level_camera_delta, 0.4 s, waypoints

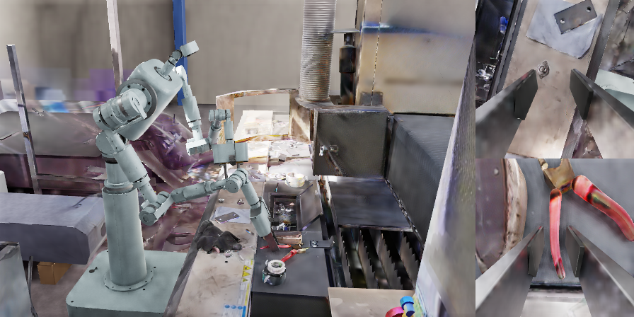R 137 845 1373, 41 91 -3, -7 0 -100, 30. L -22 752 1750, 8 92 -38, -98 0 -19, 46. Camera 844, 0 34 94, 100 0 0

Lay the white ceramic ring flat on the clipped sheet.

R493467501500500500499 L446531491498500501498
